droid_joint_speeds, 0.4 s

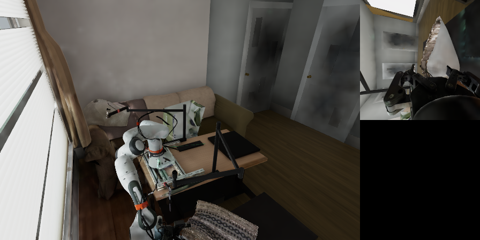R joints 35 76 40 -86 35 117 128, -642 11 256, -21 -95 -23, -6 25 -97, 89. Camera -1260 355 1362, 81 -37 -46, -42 -91 0

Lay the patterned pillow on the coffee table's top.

[0.00, 0.00, 0.01, 0.00, -0.01, 0.00, 0.00, 0.00]
